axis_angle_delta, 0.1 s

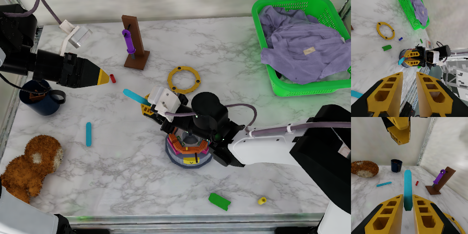R 319 105 146, 49 86 -13, 86 -45 26, 15. L 328 188 238, 9 -82 -57, -51 -53 68, 22. Camera -4 8 696, 45 4 -89, -1 -100 -5

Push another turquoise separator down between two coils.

right position: -0.7 -0.4 3.2; rotation: 0.62 -0.77 0.16 6.0; gripper: 0.0
left position: 0.2 -0.4 -0.3; rotation: -0.44 0.84 -0.32 1.6; gripper: 2.1
